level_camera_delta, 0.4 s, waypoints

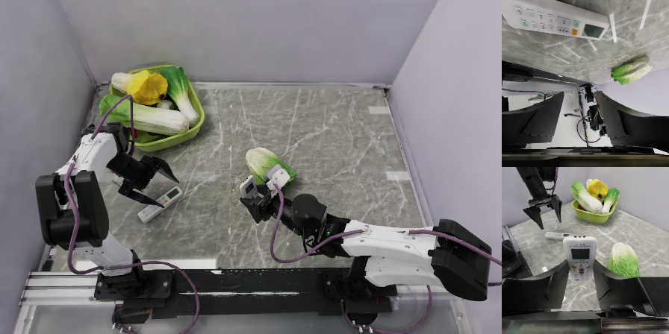R 19 778 388, -75 12 65, 66 1 75, 49. L -216 839 418, 50 86 -8, 46 -18 87, 77. Camera 969, 2 86 51, 100 -3 0

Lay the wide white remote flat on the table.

R460467485530471507489 L547455493496504453501
